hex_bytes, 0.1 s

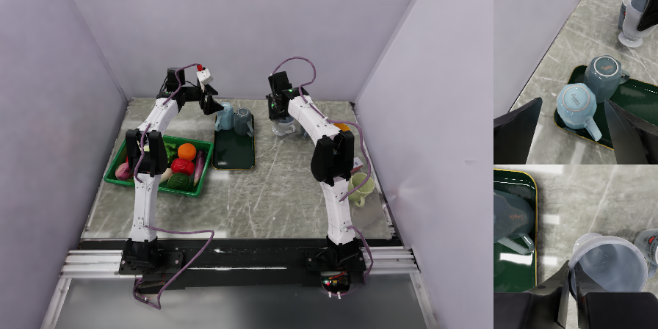R 130 732 670, -6 80 59, 99 -1 12, 8. L -104 699 738, 90 24 35, 36 3 -93, 87. Camera 863, 2 86 51, 100 -2 0

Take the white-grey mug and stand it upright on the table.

8008008008088027FEFFF7FA8068067F980680501B
